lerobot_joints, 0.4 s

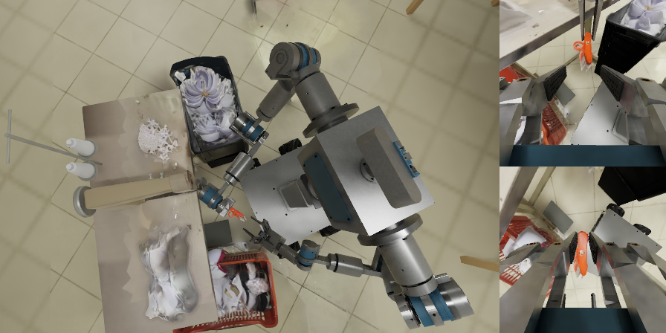R joints 132 -100 -117 -55 10 96 88, 395 -97 43, 0 -1 -100, -87 -49 0, 20. L joints -66 -93 131 -108 -3 49 30, 339 23 62, 38 -62 -69, -86 -51 0, 60. Torso joints 126. Base. Camera 306 -40 1394, -7 -14 -99, -90 43 0
{"right_j1.pos": 131.5, "right_j2.pos": -99.9, "right_j3.pos": -117.1, "right_j4.pos": -55.2, "right_j5.pos": 10.4, "right_j6.pos": 96.4, "right_j7.pos": 88.3, "right_grip.pos": 22, "left_j1.pos": -65.9, "left_j2.pos": -93.1, "left_j3.pos": 130.7, "left_j4.pos": -107.9, "left_j5.pos": -3.3, "left_j6.pos": 48.6, "left_j7.pos": 29.9, "left_grip.pos": 64, "t1.pos": 126.2, "forward.pos": 0.0, "left.pos": 0.0, "turn_left.pos": 0.0}

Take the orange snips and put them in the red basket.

{"right_j1.pos": 133.0, "right_j2.pos": -99.5, "right_j3.pos": -120.1, "right_j4.pos": -54.2, "right_j5.pos": 13.3, "right_j6.pos": 96.0, "right_j7.pos": 89.4, "right_grip.pos": 0, "left_j1.pos": -67.2, "left_j2.pos": -92.7, "left_j3.pos": 131.9, "left_j4.pos": -107.0, "left_j5.pos": -3.1, "left_j6.pos": 48.0, "left_j7.pos": 28.3, "left_grip.pos": 66, "t1.pos": 126.2, "forward.pos": 0.0, "left.pos": 0.2, "turn_left.pos": 0.0}
